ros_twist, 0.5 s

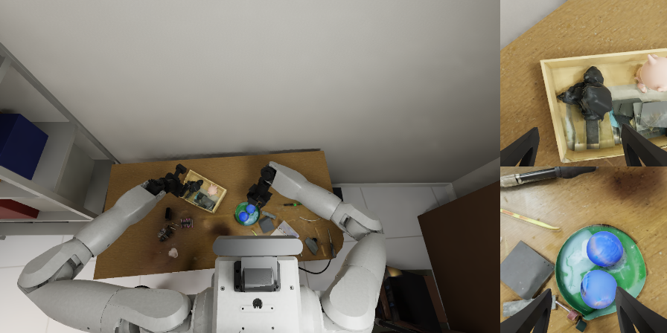R 436 -24 97, -50 31 -81, 54 84 -1, 53. L 545 321 134, 45 -33 -83, -60 -80 0, 69. Camera 67 21 1315, 43 -2 -90, -3 -100 1

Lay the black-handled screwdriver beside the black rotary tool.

right_twist: {linear: {x: -0.065, y: -0.125, z: 0.024}, angular: {x: -0.05, y: 0.00, z: 0.39}}
right_gripper: {position: 0.050}
left_twist: {linear: {x: 0.000, y: 0.000, z: 0.000}, angular: {x: 0.00, y: 0.00, z: 0.00}}
left_gripper: {position: 0.070}
